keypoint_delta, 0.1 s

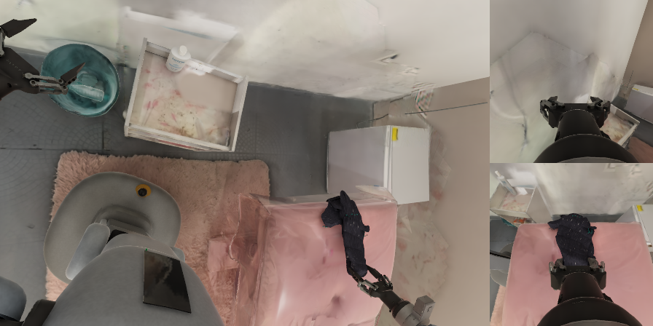R 769 694 -419, 1 93 36, 100 1 -4, 79. L -111 622 217, 64 30 70, 74 -2 -67, 103. Camera 1025, 41 91 -4, 91 -41 0

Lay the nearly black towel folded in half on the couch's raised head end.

R501512448538501495459501498
